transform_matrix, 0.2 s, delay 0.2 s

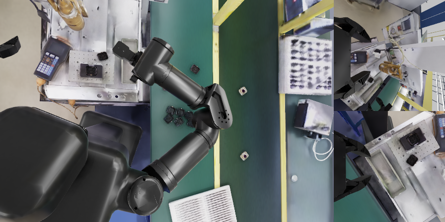R 379 -80 39, 3 17 -99, 98 -21 -1, 64. L 311 332 239, 82 -14 -56, -16 -99 1, 94. Camera 193 -141 850, 7 -17 -98, 33 -93 18
right matrix: 0.204 0.979 0.030 0.379 0.964 -0.206 0.168 -0.080 0.171 -0.005 -0.985 0.039; gripper: 0.064
left matrix: 0.557 -0.156 0.816 0.311 -0.078 -0.988 -0.135 0.332 0.827 0.012 -0.563 0.239; gripper: 0.094

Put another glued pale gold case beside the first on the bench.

right matrix: 0.521 0.840 0.152 0.388 0.805 -0.542 0.239 0.023 0.283 -0.002 -0.959 0.042; gripper: 0.065
left matrix: 0.558 -0.155 0.816 0.311 -0.077 -0.988 -0.135 0.331 0.827 0.012 -0.563 0.239
